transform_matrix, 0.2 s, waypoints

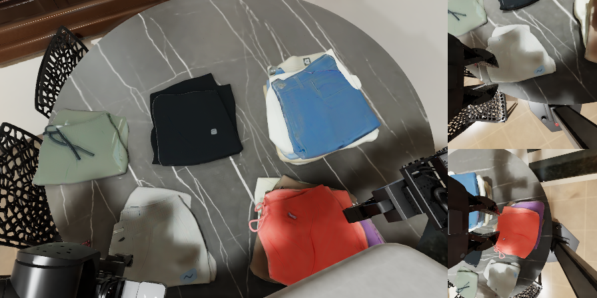R 266 -227 246, 9 12 -99, -28 96 9, 45. L 203 289 96, 8 0 -100, -96 29 -7, 46. Camera 164 62 844, 41 -5 -91, -12 -99 0
right matrix: -0.957 -0.276 0.090 0.266 -0.265 0.957 0.120 -0.227 -0.120 0.091 -0.989 0.246; gripper: 0.045
left matrix: -0.286 -0.955 0.076 0.203 -0.958 0.287 -0.002 0.289 -0.020 -0.074 -0.997 0.096; gripper: 0.046

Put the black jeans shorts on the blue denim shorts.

right matrix: -0.957 -0.276 0.090 0.266 -0.265 0.957 0.121 -0.227 -0.119 0.092 -0.989 0.246; gripper: 0.046
left matrix: -0.286 -0.955 0.081 0.205 -0.958 0.287 0.002 0.290 -0.025 -0.077 -0.997 0.096
